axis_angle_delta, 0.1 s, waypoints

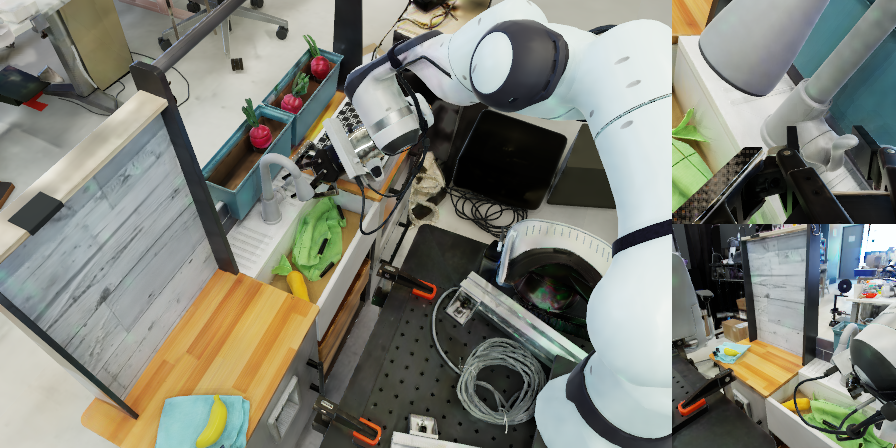R 654 -277 83, 66 59 -48, 75 -50 43, 40. Camera 223 340 915, 28 -54 -79, -89 -46 0

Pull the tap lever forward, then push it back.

position: 0.0 0.3 -0.4; rotation: 0.47 0.26 0.84 0.5; gripper: 3.9
